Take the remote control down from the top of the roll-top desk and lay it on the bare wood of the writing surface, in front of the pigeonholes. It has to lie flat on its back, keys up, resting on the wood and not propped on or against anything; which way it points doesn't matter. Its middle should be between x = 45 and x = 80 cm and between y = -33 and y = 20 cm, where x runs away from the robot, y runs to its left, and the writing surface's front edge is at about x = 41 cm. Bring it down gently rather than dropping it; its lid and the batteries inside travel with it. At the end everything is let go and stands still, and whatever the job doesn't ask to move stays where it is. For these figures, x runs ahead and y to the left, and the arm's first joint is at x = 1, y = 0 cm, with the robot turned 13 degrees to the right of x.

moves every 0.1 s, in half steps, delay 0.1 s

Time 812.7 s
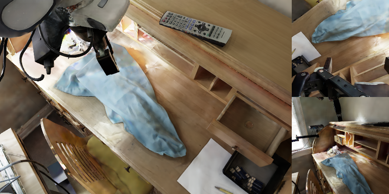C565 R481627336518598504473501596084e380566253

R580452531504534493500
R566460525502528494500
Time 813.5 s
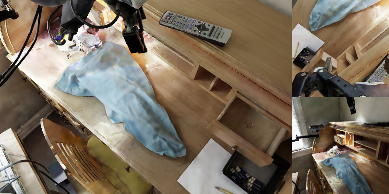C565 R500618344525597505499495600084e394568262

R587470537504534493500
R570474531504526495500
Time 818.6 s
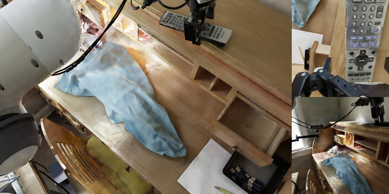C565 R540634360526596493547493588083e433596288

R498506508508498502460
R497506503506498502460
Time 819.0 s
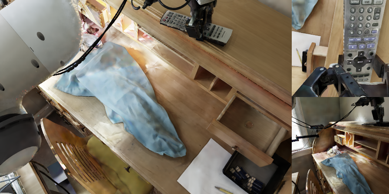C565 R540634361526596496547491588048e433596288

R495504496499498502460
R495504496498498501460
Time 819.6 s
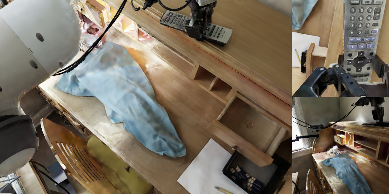C565 R540634361526597497547490588048e433595287

R497504497
R497504497
R497504497
R497504497
R497504497
R497504497
R497504497
R497504497
R497504497
R497504497
R497504497
R497504497
R497504497
R492486491
R487470486
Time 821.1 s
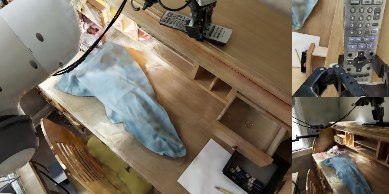C565 R540634361526597497546491588048e433595287

R473450469
R464430458
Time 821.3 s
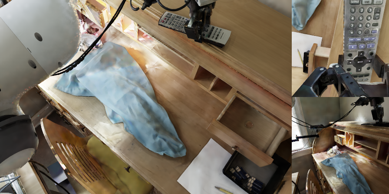C565 R538634359524597495547493588048e432594287

R466430459
R467436461506500495490
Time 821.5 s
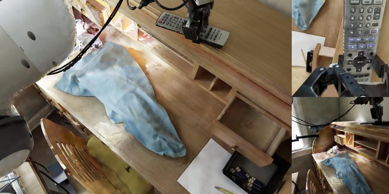C565 R536632357523597494547494588048e431592286

R475450470506500495490
R483464479506498495490
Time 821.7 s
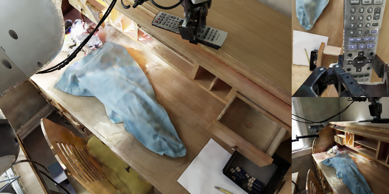C565 R533628354523597494547494588048e428588283

R493470488506498493490
R498472493506498493490
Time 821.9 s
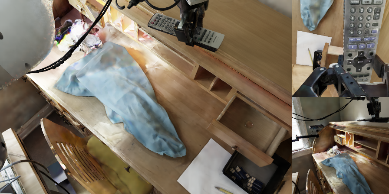C565 R531627351522597494547495588048e426585281

R499470496507498491490
R502468501507498491490
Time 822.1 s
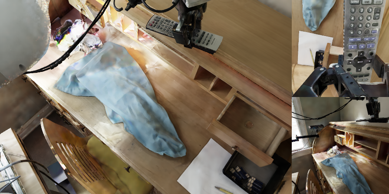C565 R530627350522597493547496588048e424584280

R507468504509498492490
R509468507509498492490
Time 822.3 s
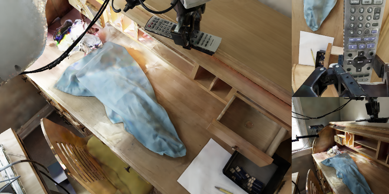C565 R529627349522597493547496588048e423583279

R514470510509498492490
R516470511509498492490
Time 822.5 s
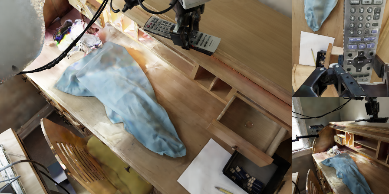C565 R529627349521597493547496588048e423583279

R515470513509498492490
R512472510506498493490
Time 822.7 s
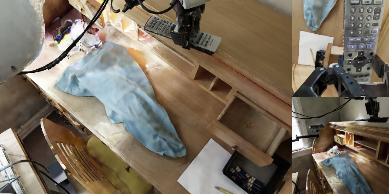C565 R529626349523597494547494588048e423582278

R507480506504498495490
R503488505
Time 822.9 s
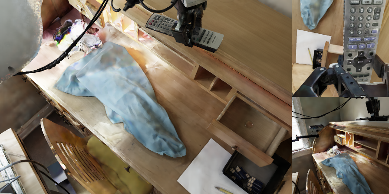C565 R530624350524597496547492588048e422582278

R503496505
R501502502
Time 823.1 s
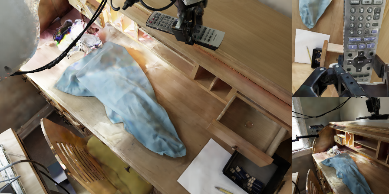C565 R530623350525597496546491588048e422582278

R501504502
R501504502
R501504502
R502504501
R504504501
R504504501
R504504501
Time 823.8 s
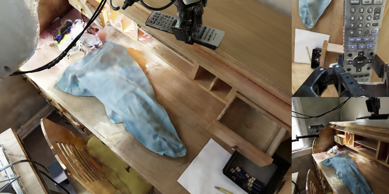C565 R530623350525597496546491588048e422582278

hold
hold
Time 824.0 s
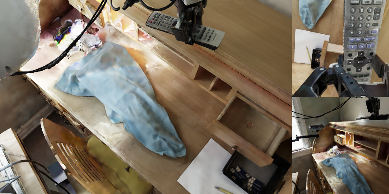C565 R530624350525597496546491588048e422582278

hold
R502496501
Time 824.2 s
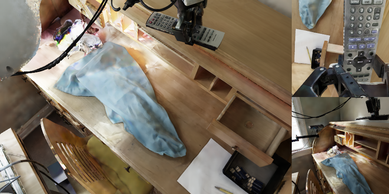C565 R530624350525597496546491588048e422582278

R502496501
R486498477
R469498456
R453510430
R438520411
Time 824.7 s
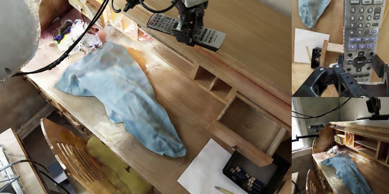C565 R531624349526597497546491588048e421581277

R428528402
R427542398
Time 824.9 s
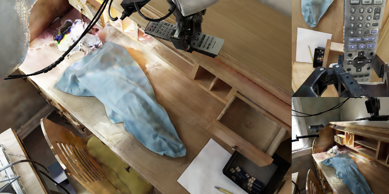C565 R529625344526596497546491588048e417577273

R431554399
R437562399
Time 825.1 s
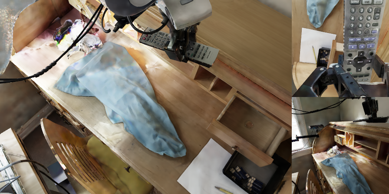C565 R525627338526597496546491589048e412574269

R450552421
R455556425
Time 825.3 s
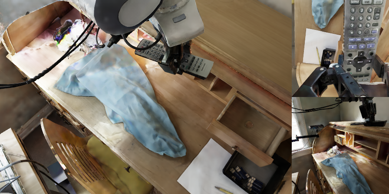C565 R523631332526597496546492589048e407571266

R458560428
R459570424504502501490
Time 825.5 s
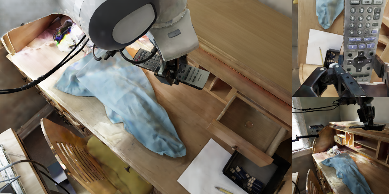C565 R521635328526596495546492589048e404570264

R462556435
R464560436
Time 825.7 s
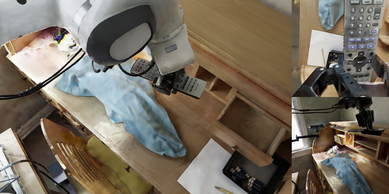C565 R520640324526597496546492589048e402569262

R464562438
R464570436
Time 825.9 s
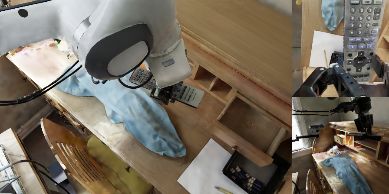C565 R519645320526597496546492588048e400569261

R466558444
R468562445
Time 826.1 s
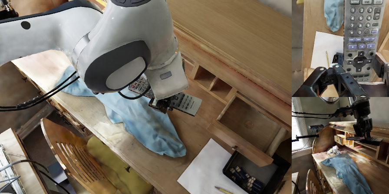C565 R518650317526597496546492588048e399568260

R468564445
R468572443
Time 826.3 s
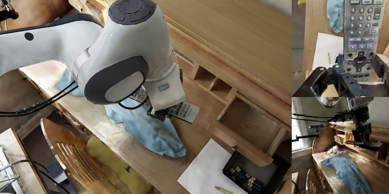C565 R518655314525597496546492588048e398568259

R471558450
R472562452
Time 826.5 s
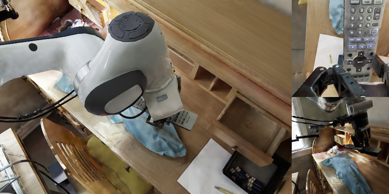C565 R517660311525597496546492588048e398568259

R472566452
R473574449
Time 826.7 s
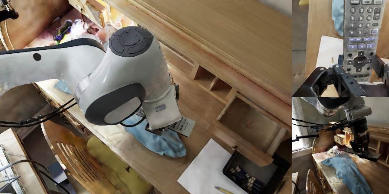C565 R516665308525597496546491588048e398568258

R475560455
R477566456
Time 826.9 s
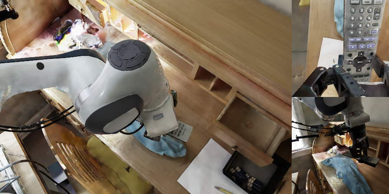C565 R515671306525597497546491588048e398568258

R482572460
R485584458499502498490
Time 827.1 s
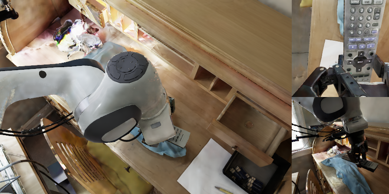C565 R514675303525597497547490588048e398568258

R488572463
R488578463
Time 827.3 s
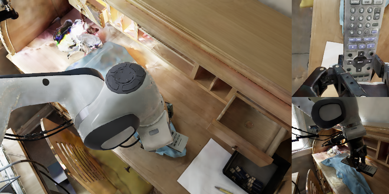C565 R514681301525597498546490588048e400568258

R489580466
R489590466
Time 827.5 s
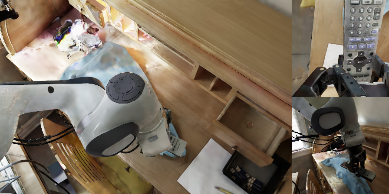C565 R513686300525597498546490588048e402569258

R490574470
R489578472
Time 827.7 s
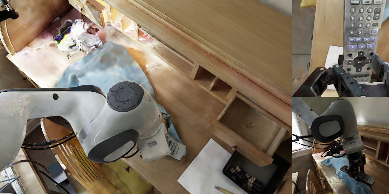C565 R513692298526597497545490589048e404570259

R489580474
R487588471
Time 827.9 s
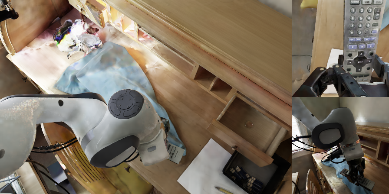C565 R513698297526597497545490589048e408571260

R486574475
R488578478
